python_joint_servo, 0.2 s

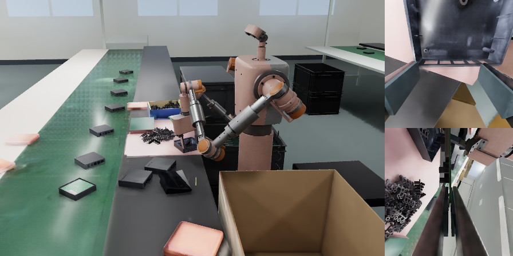R joints 102 -88 -83 -121 63 85 -150, 385 -122 134, 48 83 -28, -13 39 91, 2. L joints -135 -96 150 -105 -54 123 -21, 361 89 51, -12 -7 -99, -91 -39 13, 68. Camera 524 1712 729, -10 -93 -34, -99 11 0
right.servo_j([1.785, -1.535, -1.455, -2.105, 1.091, 1.476, -2.617])
right.gripper.move(0.002)
left.servo_j([-2.358, -1.670, 2.619, -1.838, -0.941, 2.139, -0.374])
left.gripper.move(0.068)

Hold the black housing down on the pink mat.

right.servo_j([1.768, -1.544, -1.593, -2.064, 1.030, 1.354, -2.646])
right.gripper.move(0.000)
